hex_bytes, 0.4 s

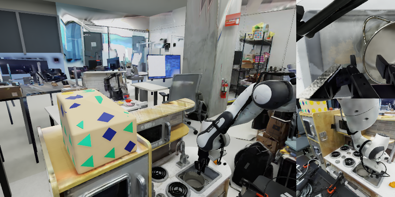R 333 722 862, -7 100 -5, -79 -8 -60, 35. Camera 737, 0 27 96, 100 0 0

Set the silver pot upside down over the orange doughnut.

7FD80291580080080095A
